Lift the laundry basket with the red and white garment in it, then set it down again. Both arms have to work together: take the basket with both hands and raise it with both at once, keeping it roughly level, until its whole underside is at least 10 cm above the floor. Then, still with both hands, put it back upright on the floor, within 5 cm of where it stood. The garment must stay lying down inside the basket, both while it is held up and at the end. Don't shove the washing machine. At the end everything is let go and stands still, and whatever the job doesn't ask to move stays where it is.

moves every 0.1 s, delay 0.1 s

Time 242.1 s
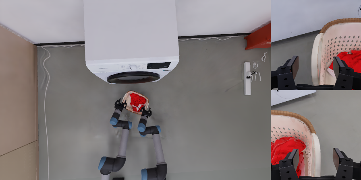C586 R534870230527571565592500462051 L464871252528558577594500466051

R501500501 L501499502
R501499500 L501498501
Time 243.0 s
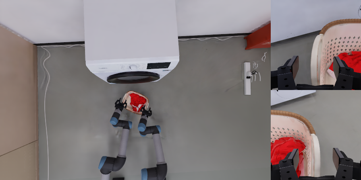C586 R534871231527571565593500462050 L464871253528557577594500466051

R500498500500500500465 L500499500500500500464
R500497500501500500480 L500499500500500500478
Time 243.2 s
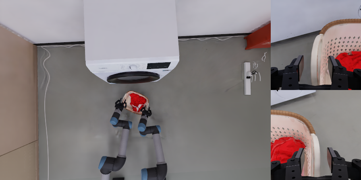C586 R534871231527571565593500462031 L464871253528557577594500466032

R500497500501500500476 L500498500500500500477
R500497500500500500489 L500498500500500500486
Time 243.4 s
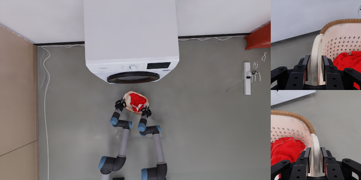C586 R534871231527571565593500462015 L464871253528558577594500466016

R500497500500500500485 L500498500500500500486
R499496500500500500488 L501497500500500500489
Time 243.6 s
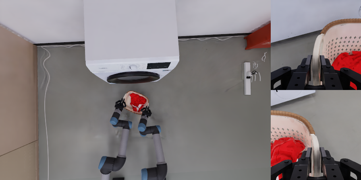C586 R535871231527571565592500462012 L464871253528558577594500466011

R499491500501500500488 L501492499500500500489
R499486500500500500488 L501486499500500500489
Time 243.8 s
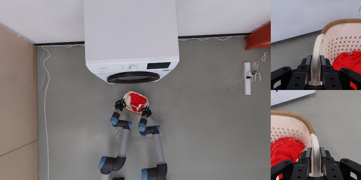C586 R534871231527571565592500462012 L464871253528558577594500466011

R499473498 L501473497
R499463497 L501462497
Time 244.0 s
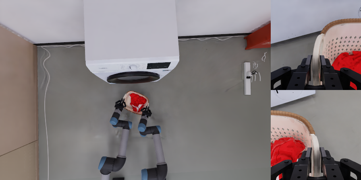C586 R535868230527571565592500462012 L464869253527558577594500467011

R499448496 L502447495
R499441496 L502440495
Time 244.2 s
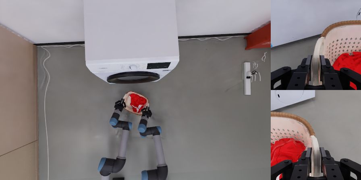C586 R535862230527571565592500462010 L464862252527558577594500467007

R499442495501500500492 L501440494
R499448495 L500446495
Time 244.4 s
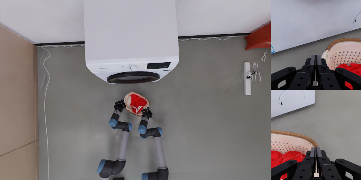C586 R535851229527571565592500462001 L465852252528558577594500466001

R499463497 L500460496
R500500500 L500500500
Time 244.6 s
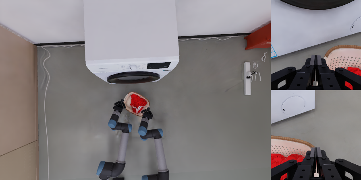C586 R535843228527571565592500462001 L465844251528558577594500466001

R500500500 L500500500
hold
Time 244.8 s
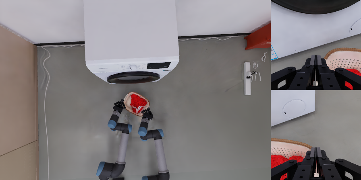C586 R534842228527571565592500462001 L465844251528558577594500466001

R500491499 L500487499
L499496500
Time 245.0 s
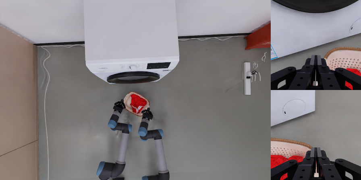C586 R534841228527571566592500462001 L465843251528558577594500466001

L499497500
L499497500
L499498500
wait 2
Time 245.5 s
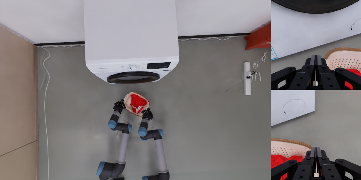C586 R535841228527571565592500462001 L465843251528558577594500466001

hold
R498506494500501500540 L498505495499501500540
R495512487499502500540 L497512490499502500540
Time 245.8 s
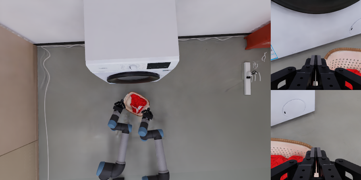C586 R534841228527571565592500462001 L465843250528558577594500466001

R492525476499505500540 L496527484500505500540
R490533470500507500537 L495538481501507500538
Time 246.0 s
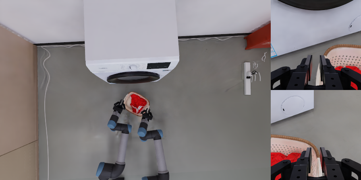C586 R534844225528571564592500460020 L464845248529558576594499465019

R494544476501508500525 L499546491501508500527
R498547487501507500512 L504547502500507500515
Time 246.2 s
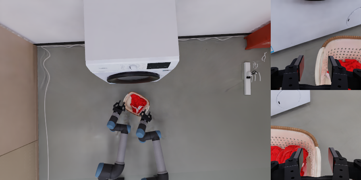C586 R532851220531571563590500456044 L463852245532558575592500461042

R505544503500504500500 L509541514500504500500
R508540511 L509537517
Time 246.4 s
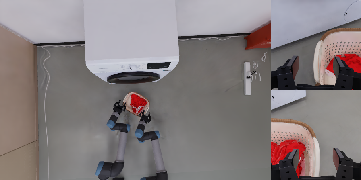C586 R532859218534571562588500452051 L464859246535557574590500457051

R509530514 L508526517
R507524512 L507523514
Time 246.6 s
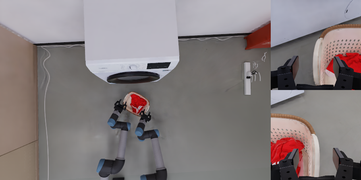C586 R533865220534571562588500452051 L466864250536557574590500456051

R505515508 L505517508
R504511507 L504514505
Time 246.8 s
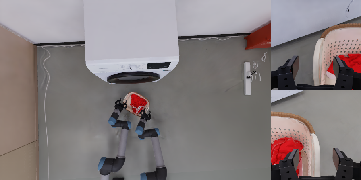C586 R534868222534571562588500452051 L467867252536557574590500456051

R503506504 L503510502
R502504502 L502509501
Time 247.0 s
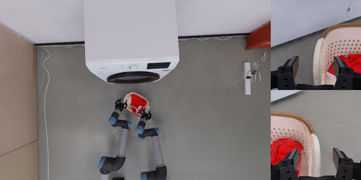C586 R535870223534571562588500452051 L467868253536557574590500456051

R501503501 L502508500
R501503501 L502508500
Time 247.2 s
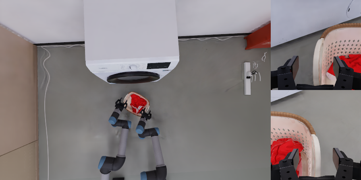C586 R535870223534571562588500452051 L467868253536557574590500456051

R501503501 L501508500
R501503500 L501506500
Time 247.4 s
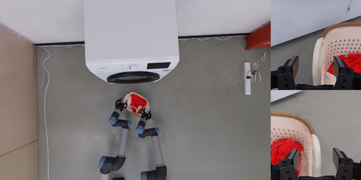C586 R535870223534571562588500452051 L468869253536557574590500456051

R501502500 L500503499
hold
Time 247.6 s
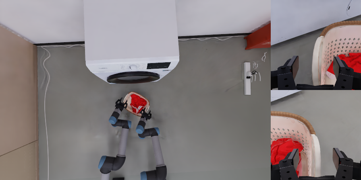C586 R535870223534571562588500452051 L468869253536557574590500456051

hold
hold
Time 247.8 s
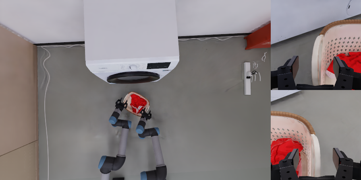C586 R535870223534571562588500452051 L468870253536558573590500456051

hold
R501502501500500500477 L501500501500500500477
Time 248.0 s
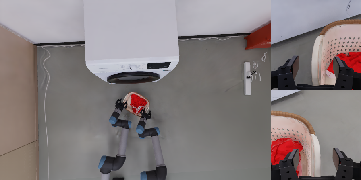C586 R535870223534571562588500452051 L468870253536558573590500456051

R501503501500500500477 L502501502500500500477
R501502501500500500465 L502501502500500500464
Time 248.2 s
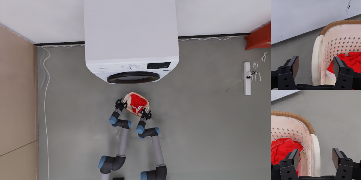C586 R535871223534571562588500452042 L468870253536558573590500456044

R501500500500500500480 L501501501500500500477
R500499500500500500476 L500501500500500500477
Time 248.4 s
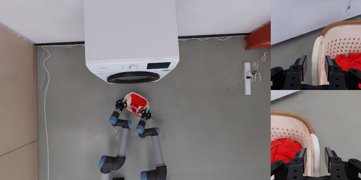C586 R535871223534571562588500452022 L468870253536558573590500456023

R500499500500500500489 L500501500500500500486
R500498500500500500486 L500501500500500500486
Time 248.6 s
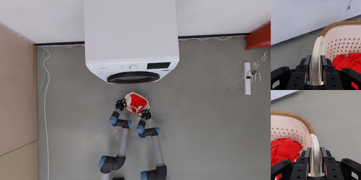C586 R535871223534571562588500452013 L468870253536558574590500456013

R499498500500500500488 L501500500500500500490
R499498500500500500488 L501500500500500500490
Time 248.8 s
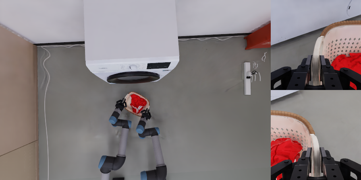C586 R535871223534571561588500452012 L468870253536557574590500456011

R500498500500500500488 L501500500500500500490
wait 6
R500494500 L501496500
R500490500 L501492499
R500479499 L501481498
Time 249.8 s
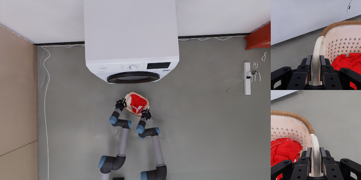C586 R535871223534571561588499452012 L468870253536558574590500457011

R500471498 L501470497
R500460497 L501458497
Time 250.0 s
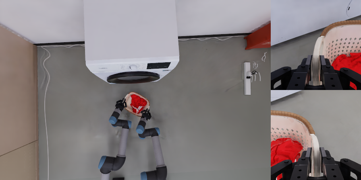C586 R535868223534572561588499452012 L468867253536558573590500457011

R499454497 L501453496
R499450497 L501448496
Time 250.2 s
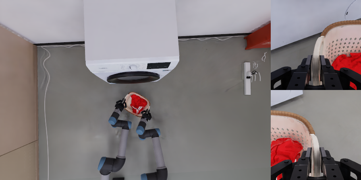C586 R536861222534572561588499452012 L468861252536558573590500456011

R499450497 L500447496
R499455497 L501451496
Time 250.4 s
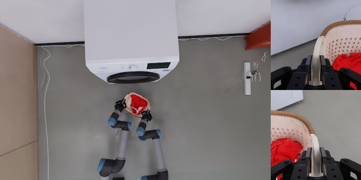C586 R536853222534572561588499452012 L468853252536558573590500457011

R499459498 L501455496
R499469498 L500465497
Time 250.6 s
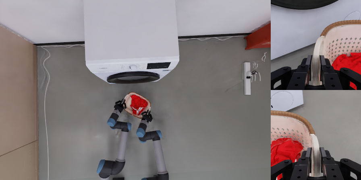C586 R536846221534572561588499452012 L468846251536558573590499457011

R499476499 L500472498
R499487500 L501482499
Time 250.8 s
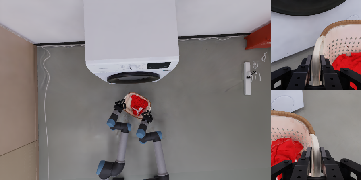C586 R536841221534572561588499452012 L468841251536558573590499457011

R499492501 L500487499
R499496500 L500491499
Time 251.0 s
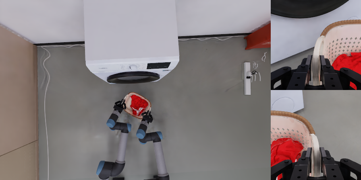C586 R536839220534572561588499452012 L468839251536558573590499457011

R499496500 L500491499
R499496500 L501491499
R499497501 L500491499
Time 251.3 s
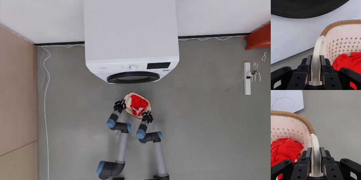C586 R536839220534571561588499452012 L468839251536558573590500457011

R499498500 L500494499
L500495499
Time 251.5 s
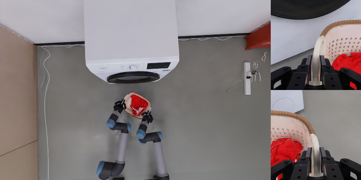C586 R536838221534571561588499452012 L468838251536558573590500457011

L501495500
L501495500
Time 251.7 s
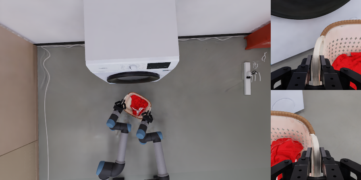C586 R536838220534571561588499452012 L468838250536558573590500457011

L501496500
L500498499
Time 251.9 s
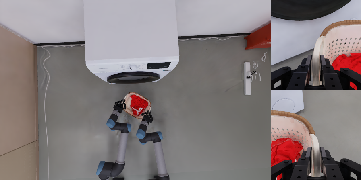C586 R536838221534571561588499452012 L468838251536558574590500457011

L500498499
R498505502 L500503501
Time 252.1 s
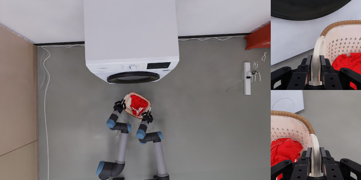C586 R536838221534571561588499452012 L468838250536558574590500457011

R497511504 L499509504
R496524508 L498522508
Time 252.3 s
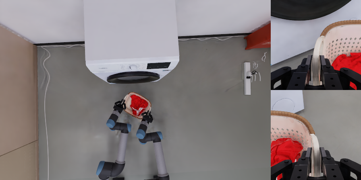C586 R536839221534571561588499452012 L468838251536558574590500457011

R495534510 L497532510
R495544512 L497543511
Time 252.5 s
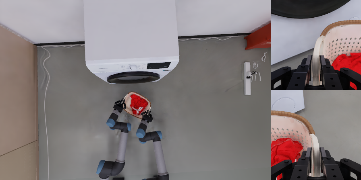C586 R535842222534571562588500452012 L468842252536558574590500457011

R494548512 L496546511
R495551510 L496549510
